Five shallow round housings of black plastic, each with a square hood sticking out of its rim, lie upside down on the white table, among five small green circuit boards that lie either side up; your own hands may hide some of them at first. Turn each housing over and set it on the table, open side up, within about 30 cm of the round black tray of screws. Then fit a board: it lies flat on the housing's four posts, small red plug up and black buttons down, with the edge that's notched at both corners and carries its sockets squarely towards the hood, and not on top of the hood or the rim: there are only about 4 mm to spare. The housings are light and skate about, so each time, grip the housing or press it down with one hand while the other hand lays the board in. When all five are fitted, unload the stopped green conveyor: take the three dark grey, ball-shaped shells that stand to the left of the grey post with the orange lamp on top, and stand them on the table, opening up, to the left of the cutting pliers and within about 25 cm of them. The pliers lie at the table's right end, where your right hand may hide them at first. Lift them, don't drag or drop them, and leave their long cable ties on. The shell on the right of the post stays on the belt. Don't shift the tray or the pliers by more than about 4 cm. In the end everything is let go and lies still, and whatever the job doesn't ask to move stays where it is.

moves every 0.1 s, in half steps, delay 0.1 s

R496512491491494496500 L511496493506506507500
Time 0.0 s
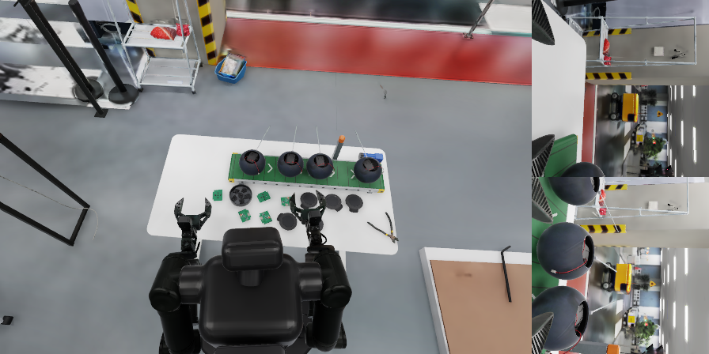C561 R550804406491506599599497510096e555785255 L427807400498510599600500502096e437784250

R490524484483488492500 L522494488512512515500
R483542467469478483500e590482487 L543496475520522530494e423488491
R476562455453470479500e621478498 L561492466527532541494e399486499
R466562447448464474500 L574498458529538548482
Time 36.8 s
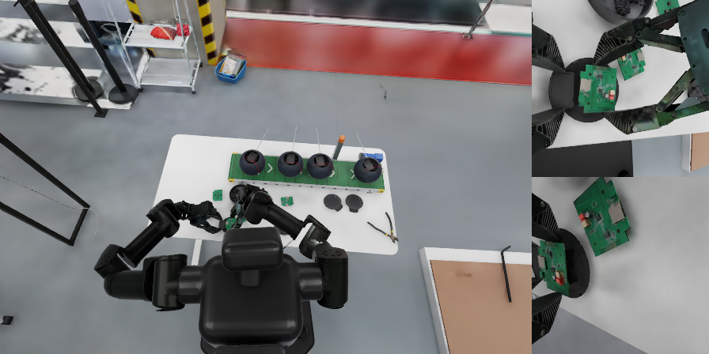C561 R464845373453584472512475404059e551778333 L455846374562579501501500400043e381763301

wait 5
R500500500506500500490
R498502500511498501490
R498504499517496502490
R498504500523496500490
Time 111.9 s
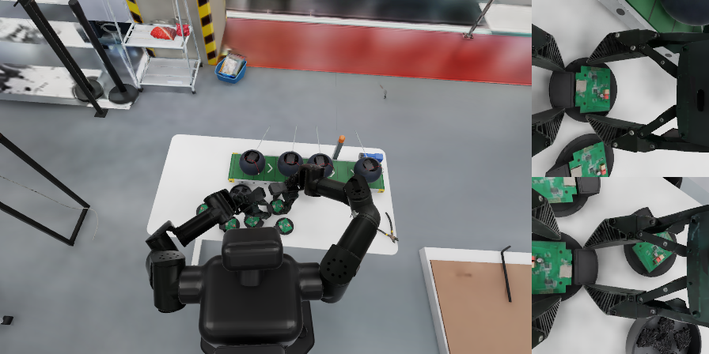C561 R519847398461591488468499595070e588736351 L513846396563574523534500406043e414776325

R505486503 L498502500500500500514
R508476506
R519460516505508497500 L498500499500500500511
R526450522509512494500 L496500499500500500505
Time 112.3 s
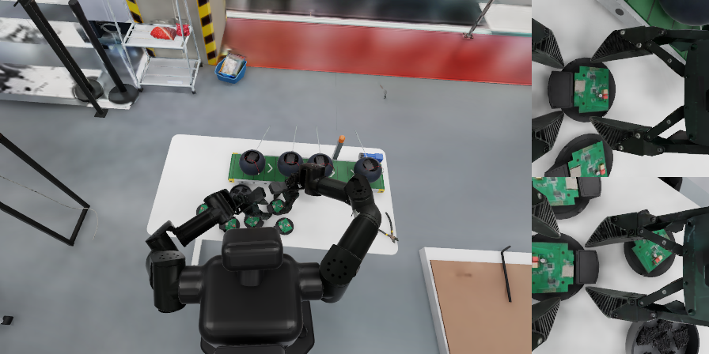C561 R521844399463592490470499595070e590734350 L513846396563574523533500406055e413776325

R537438532513518493500 L489490497
R545436540516524490500 L480478495
R551434545520526489487 L458466490500496500507
R550436549522528488487 L442458482500494500506
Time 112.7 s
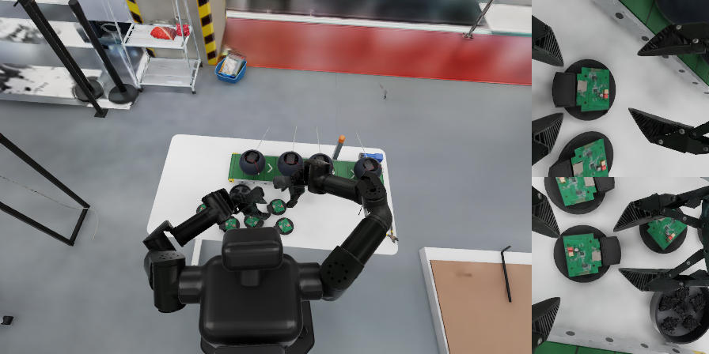C561 R530832406470595506486489598069e597726347 L509841394563574523534500406058e408775323

R554440550521530486481 L416458478502490500509
R554442550521530486487 L402458473501490498506
R554442550521530486485e512494491 L387464469500488500508
R555444552523532484490e505500495 L385462470502486500506
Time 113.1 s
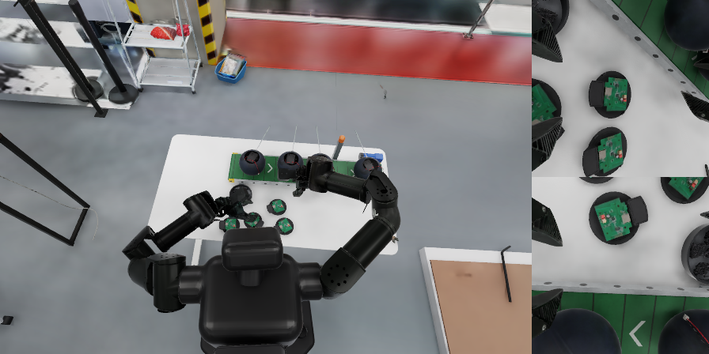C561 R544821417486595527506474596049e600721345 L490833389562573528541500409067e393769313

R552448551523532486487 L386462467501486498505
R549450547521530486491 L384464466501488498500
R552452549521530486487 L382466466502488500500
R552452549521530486490 L382466466500488502500e433410424
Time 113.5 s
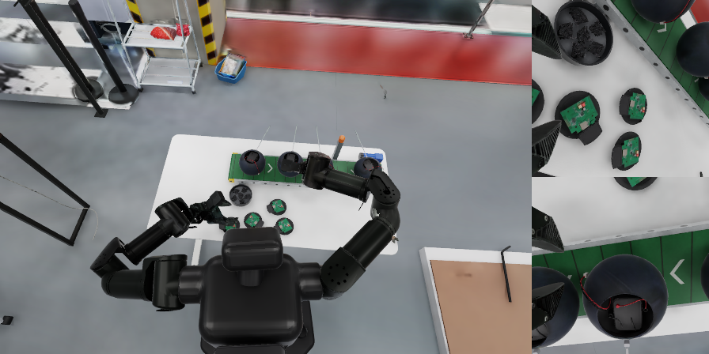C561 R556811428506589544524456586035e599722346 L466824383561571535549500413072e376754298

R556456550521534486486 L384466466500488500500e438386435
R555460552523534486490 L385466463500488500500
R546472544519530487490 L398478466499490502500
R521490519507516496494 L442496476497496503500
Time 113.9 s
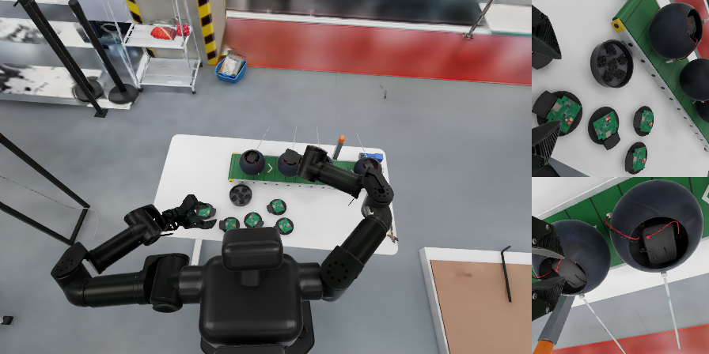C561 R569802439529579555536438570022e594726350 L445815378559569542557501418072e366727292

R520492520507514496500 L441504472495496505500
R529486524511516493500 L448494476498494500500
R517492516507512496500e482496511 L447494487
R508498508504506499500e491486506 L475500492
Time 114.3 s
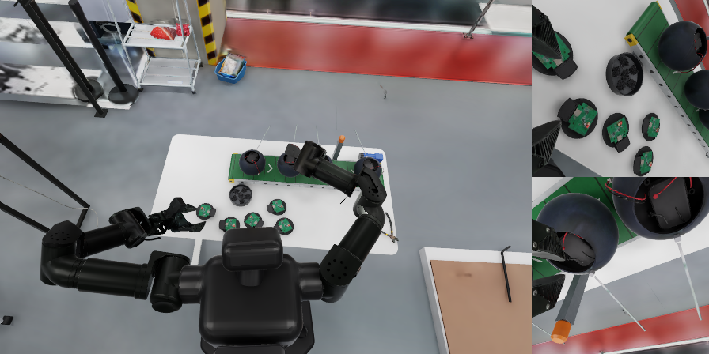C561 R573801442536575556540433563019e590729352 L436814374557570542559500419072e366705298

R506492507 L489500499
hold
hold
hold
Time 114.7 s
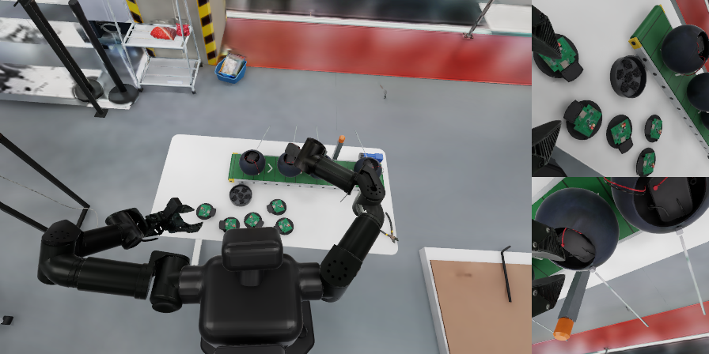C561 R574800443537574557541433562019e589728352 L434814373557571542559500419072e366703298

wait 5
R506510509
R511520518
R519530526
R523536531
R523534525e486494510
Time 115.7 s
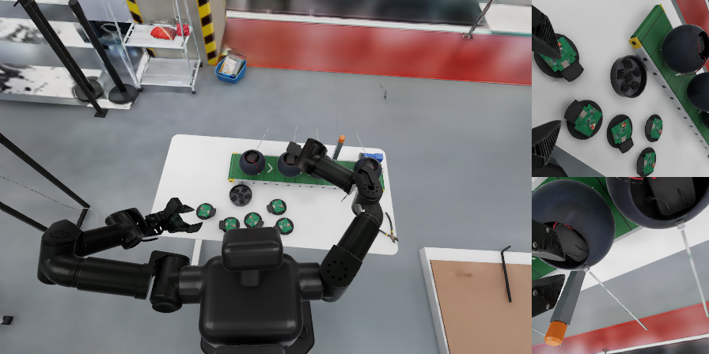C561 R576806448536574557541433562019e588728353 L434814373557571542559500419072e366703298

R520530520e486492510
R515518517500500498495
R511516510500500498495
R503510505500500500490
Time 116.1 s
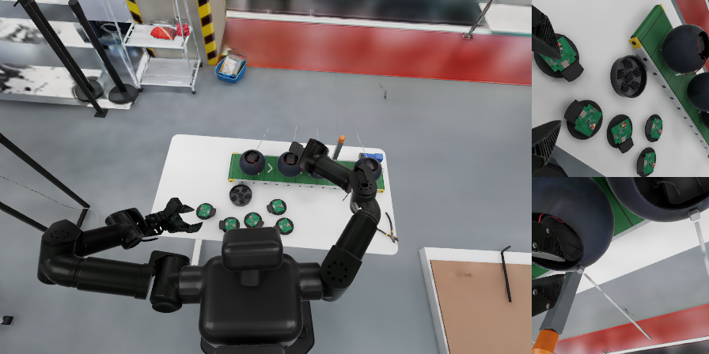C561 R579810452536574556541433562015e586727354 L434814373557571542559500419072e366703298

R502510501500500500492
R501506498500500500488
R501504498500500498492
R500502498500500500496
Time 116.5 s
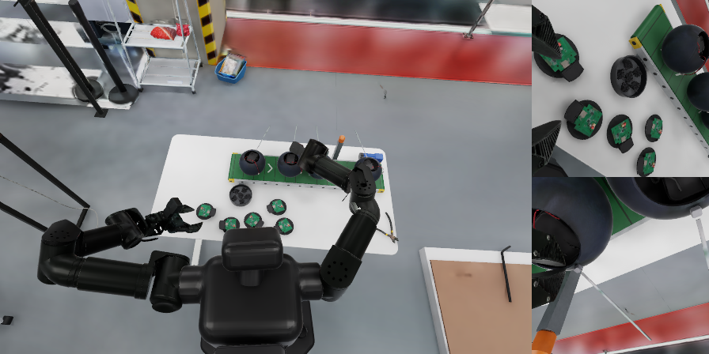C561 R579811452536574557541433562005e585728355 L434814373557571542559500419072e366703298

R500502498500500500496
R500502498500500500496
hold
R499496496
R499488496
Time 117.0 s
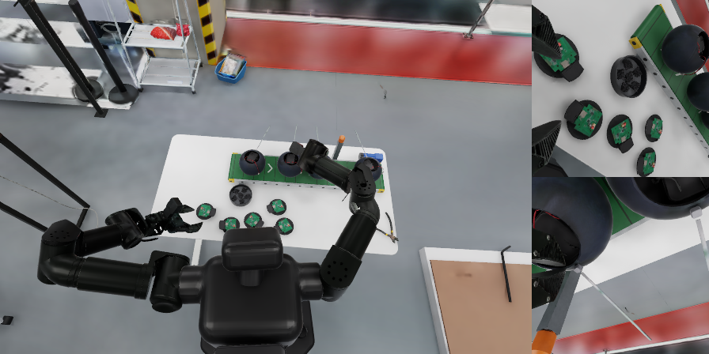C561 R579811452537574557541432562005e586727354 L434814373557571542559500419072e366703298

R503478489
R508470483
R527468468500498500495
R539466457
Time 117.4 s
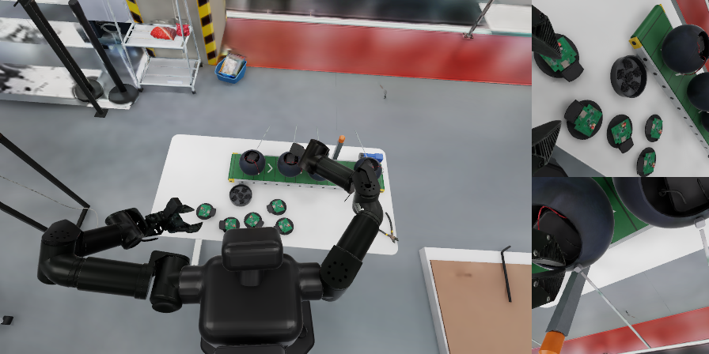C561 R580809446535576555541435564005e591725351 L434814373557571542559500419072e366703298

R559472441502496500495
R564480434500494502496e583470435
R571486430500494502496e580470426
R575486431
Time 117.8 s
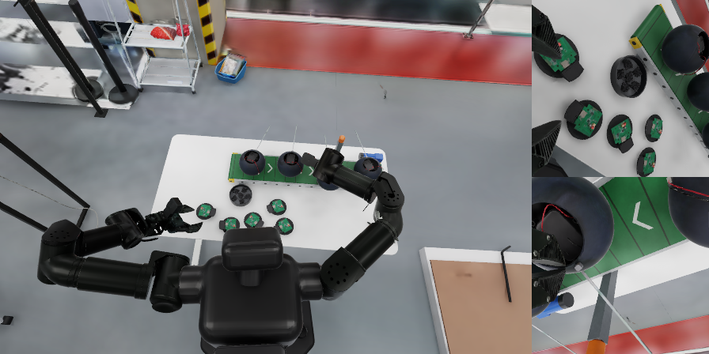C561 R592809430532578554539437567005e606722339 L434814373557571542559500419072e366703298

R579486438502494500496
R581488444502492501496
R592488456502494501496
R597492461500494500496
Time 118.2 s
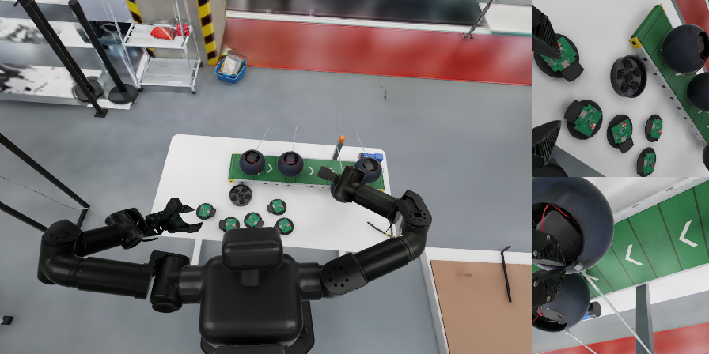C561 R608810416528580554537440571005e619719321 L434814373557571542559500419072e366703298

R586500474502494500496
R572512482502496501496
R547520492
R535522499
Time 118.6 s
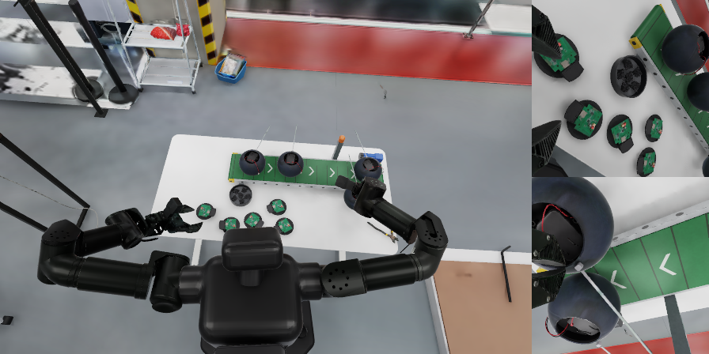C561 R622814409525581553535441573005e624720308 L434814373557571542559500419072e366703298

R514516507
R504510509
R502498516
R500490516
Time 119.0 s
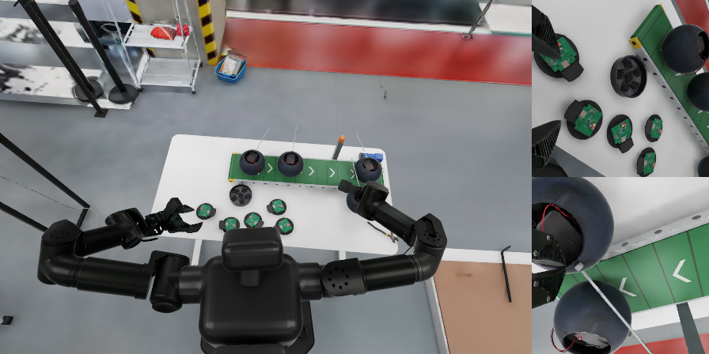C561 R624819409525581553535441573005e624721307 L434814373557571542559500419072e366703298

R503486514
R502486514
R502486514
R502486514
R502486514
R501488510
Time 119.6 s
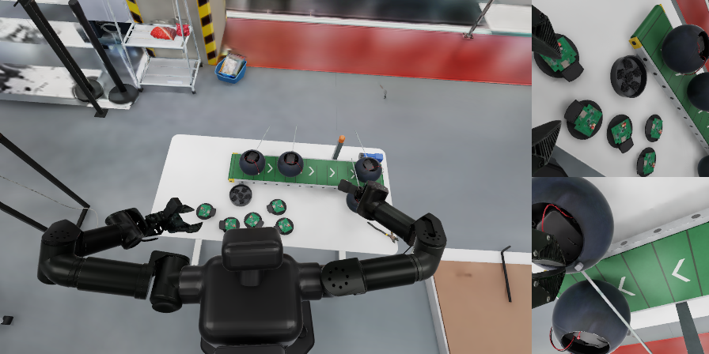C561 R624818409525580554535440572005e624721308 L434814373557571542559500419072e366703298

R501492506
hold
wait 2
R500506498497500503496
R499512496494500508496
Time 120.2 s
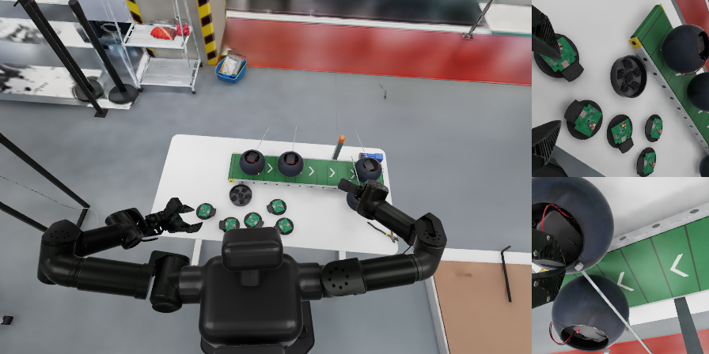C561 R624818410525581554535441572005e624721308 L434814373557571542559500419072e366703298

R500516494494500510496
R502518493494500508496
R504514493495502505496
R502512493
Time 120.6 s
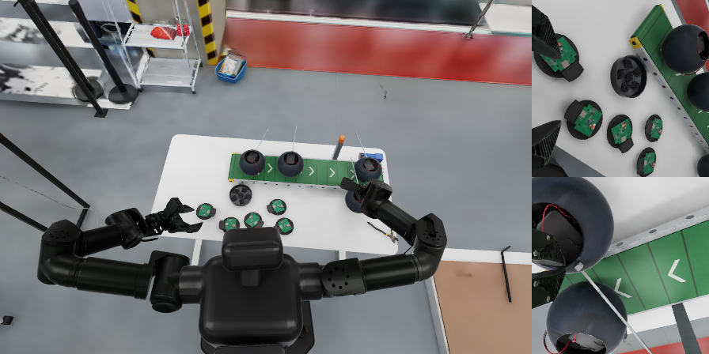C561 R624820410521583551538445574005e624721308 L434814373557571542559500419072e366703298

R497510495
R497508497
R499508494
R499508494
R499506494
R499506494
R499506494
R499506494
R499506496
R499506496
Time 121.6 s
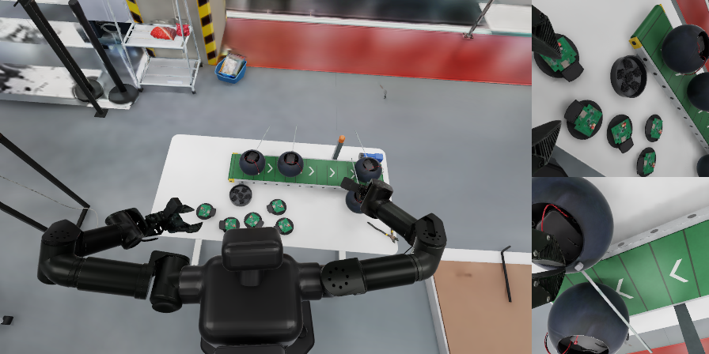C561 R624820410520583552538445574005e624721308 L434814373557571542559500419072e366703298

R499504494
R499504496
R499504496
R499504496
R499504496
R499504496
R499504496
R499502496
R500502498
R500502498500500500514
R500502498500500500509
R500498498500500500509
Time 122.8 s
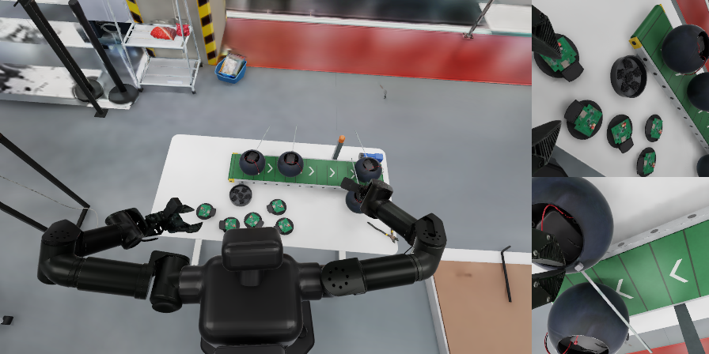C561 R624821409520583551538445574012e624721308 L434814373557571542559500419072e366703298

R500492502
R500482498
R499474494
R492458494
